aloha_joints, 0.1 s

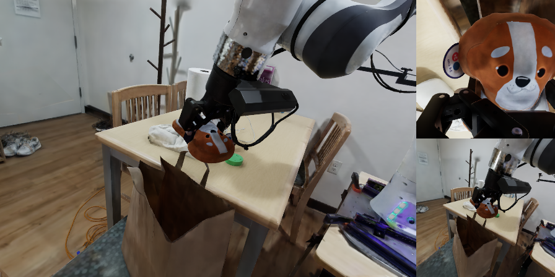R joints 27 20 33 -106 -36 126 88, 414 516 206, 34 -5 -94, 14 99 0, 77. Camera 131 839 395, 58 -71 -40, -72 -68 16
[0.463, 0.347, 0.578, -1.858, -0.635, 2.207, 1.528, 0.88]

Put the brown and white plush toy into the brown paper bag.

[0.549, 0.496, 0.559, -1.716, -0.707, 2.160, 1.595, 0.44]
